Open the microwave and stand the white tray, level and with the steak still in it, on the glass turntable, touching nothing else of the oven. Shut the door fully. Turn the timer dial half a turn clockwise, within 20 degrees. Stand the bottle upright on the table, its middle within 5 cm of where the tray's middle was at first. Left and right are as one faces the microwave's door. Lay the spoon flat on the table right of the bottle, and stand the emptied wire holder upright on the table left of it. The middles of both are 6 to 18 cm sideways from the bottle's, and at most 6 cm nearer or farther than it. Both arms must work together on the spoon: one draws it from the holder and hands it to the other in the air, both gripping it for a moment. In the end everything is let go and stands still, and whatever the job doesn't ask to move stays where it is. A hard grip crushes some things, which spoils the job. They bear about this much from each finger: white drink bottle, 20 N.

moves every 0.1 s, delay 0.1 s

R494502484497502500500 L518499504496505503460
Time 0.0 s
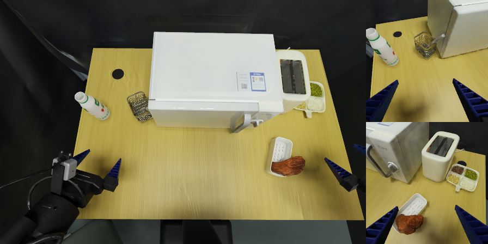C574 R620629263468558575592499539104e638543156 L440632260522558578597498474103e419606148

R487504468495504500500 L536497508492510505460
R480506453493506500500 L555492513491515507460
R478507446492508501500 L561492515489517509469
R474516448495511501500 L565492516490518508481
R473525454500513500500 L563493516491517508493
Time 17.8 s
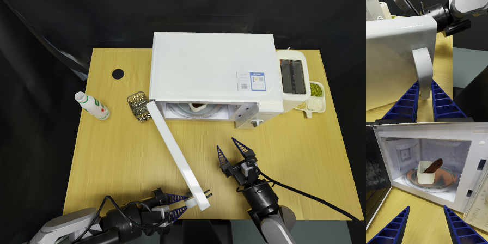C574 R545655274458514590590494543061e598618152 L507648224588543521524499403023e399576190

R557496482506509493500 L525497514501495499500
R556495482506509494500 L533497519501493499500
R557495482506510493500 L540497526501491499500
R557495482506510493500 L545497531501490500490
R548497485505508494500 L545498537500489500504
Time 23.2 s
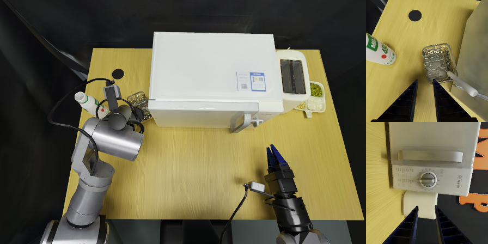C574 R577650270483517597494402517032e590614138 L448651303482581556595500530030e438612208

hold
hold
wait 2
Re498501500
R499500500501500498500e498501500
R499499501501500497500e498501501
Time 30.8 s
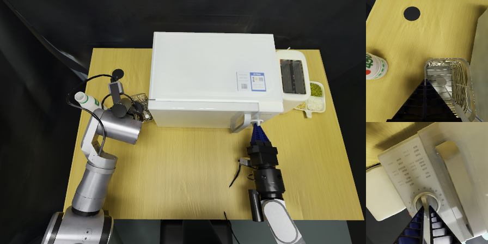C574 R569653291494514599415448502011e592623162 L445665312484581556596500528002e440610212

R499500500507504544500e514498522 L495482493
R499500500506506545500 L493481488
R499500500505507544500 L493485487
R499500500503507543500 L495489489
R499500501502504543500 L497494494
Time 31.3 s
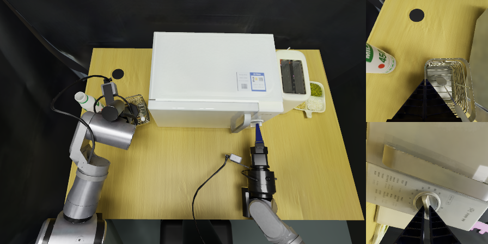C574 R570653291499501600480402501010e595623169 L443658307484581556596500528002e436611209

R499499501501502543500 L499497498
R499499501500501542500 L499498500
R498499500500500542500
R499499500501499543500 L499498501
R499499500501499543500
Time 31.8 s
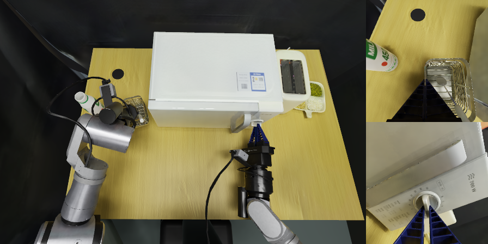C574 R570653291502500600558419499010e595623169 L442658306484581556596500528002e435611208

R499499500500499542504
R499499500500500542500
R499499500501500542500
R499498500501500542500
R499499500500499532500
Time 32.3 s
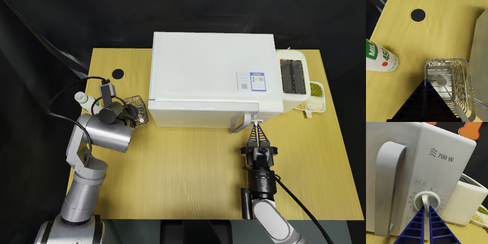C574 R569653291502500600599486498010e598622169 L442657306484581556596500528002e435611208

R499499500500499524500
R499499500501500512500
R499499500
R499499500
R499499500
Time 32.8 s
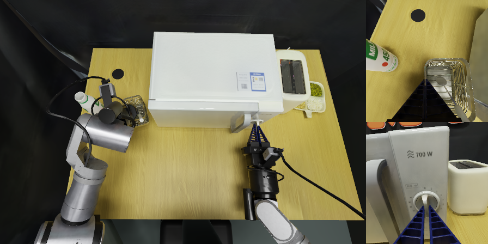C574 R569653291502500600600507498010e600621169 L442657307484581556596500528002e435611207

R499499500
R499499500
R499499500
R499499500
R499499500500500500522 L504499484500506500490
R499499500500500500522 L507498468500512500499
R501500500500500499514 L510500453500517500499
L514498448500521500499
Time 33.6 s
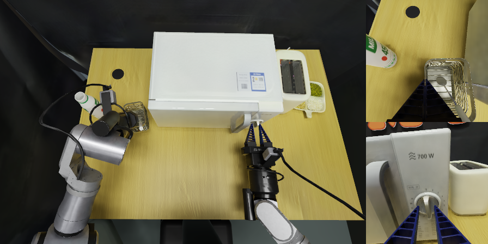C574 R569653291501499600600507499030e600621168 L445656296493581558599500513002e430612199

R501501487 L524498453500523500499
R501501474 L531498461500523500499
R505499464497494499506 L541499470500524500499
R509494463496487497506 L545501475500524500499
R513489473494482495500 L551501481500524499499
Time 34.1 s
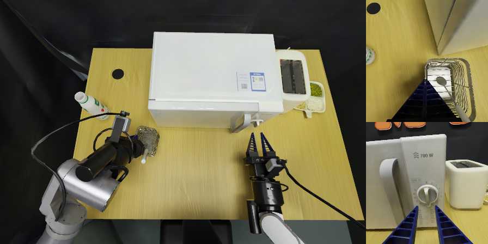C574 R571652279492502600600504507035e609613162 L462655277517581556595500470002e421612186

R513486483493480495500 L553502484500524500499
R516481489494479495500 L556500489500524500499
R515483488493478493500 L558500490500524499499
R515484488493479493500 L559501492500524499499e518505524
R514483490494479493500 L560503492499524500499e522505527
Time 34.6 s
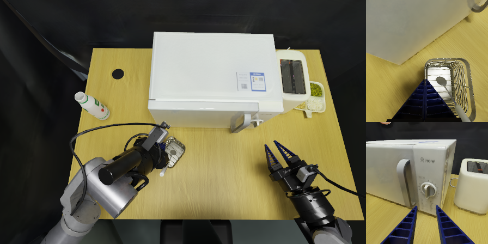C574 R578644271457517589590500544035e634586166 L490655271540580544574500433002e425612193

R515485489493478493500 L561503493499523500499
R517486489493478493500 L561503494500522500499
R517486489494479493500 L561504496500522500499
R518485490494479493500 L561504498499521500499
R516487493495483494500 L560504500499520500499
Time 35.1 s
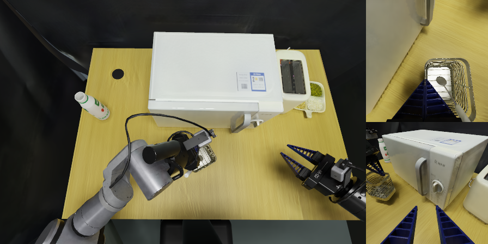C574 R584637264428533562565500576035e642558181 L521656269553581525541500409002e440612208

R514490496497487495500 L560504500500520500499
R506495498498494497500 L559505501500519500499
R504497502 L559505501499519500499
L552508501499517500499
L545511502499514501499
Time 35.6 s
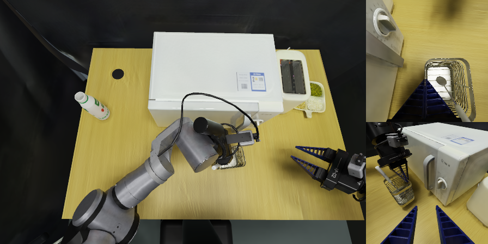C574 R587634263424538552557500583035e641552184 L551658269560580505507501400002e460606222

L525515501499507501499
L511516500e508491507
L501517499e498494505
L500513499
L501507499
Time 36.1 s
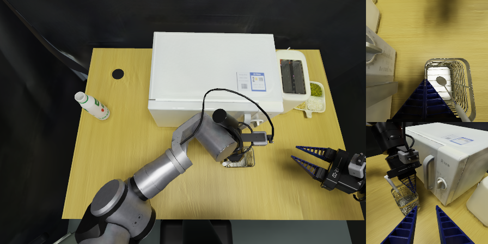C574 R587634263424538552557500582035e641552184 L557664270559581501501500400002e469601226

L501503498
L501501498
L501501498
L501502498
L501502498
L501501499
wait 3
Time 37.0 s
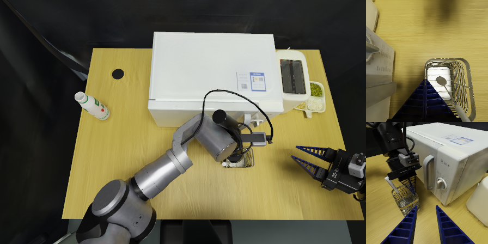C574 R588634263424538552557500582035e641552184 L558665269559581501501500400002e469601226

hold
L500501500
L500502500
L500502499500500500522
L500501499500500500522
L500500500500500500515e498497503
L499501500e498496503
L497501502
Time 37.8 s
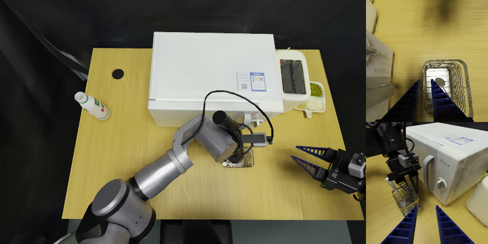C574 R588634263424538552557500582035e641552184 L558665269559581501501500400022e469601226

hold
hold
L496487500
L492474500
L484463499501500498509
L477459496502500496509
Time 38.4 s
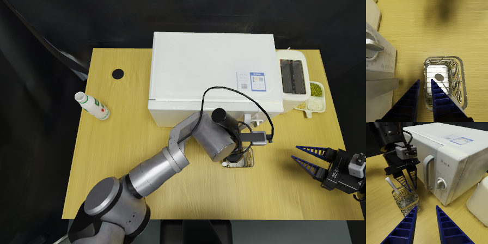C574 R588634263424538552557500582035e641552184 L554657269559580501502500400026e461600226

L464466491503498493505
L457472487503497490500
L451477484503496489500
L453476483504496488500
L466489472505494483500
